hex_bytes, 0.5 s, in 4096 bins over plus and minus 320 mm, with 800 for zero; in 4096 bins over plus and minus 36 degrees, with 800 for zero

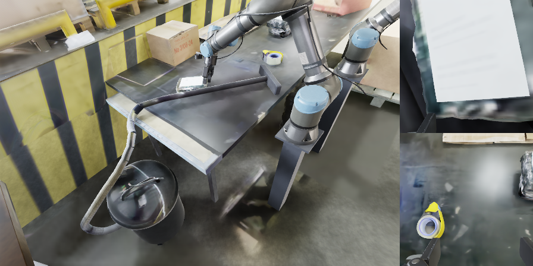R 612 324 1444, -37 87 33, 68 1 73, 88. L -43 707 1113, -26 89 -37, 27 44 86, 88. Camera 753, -9 72 69, 99 12 0

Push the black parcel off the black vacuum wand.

800800800800800800000870812806800800800000
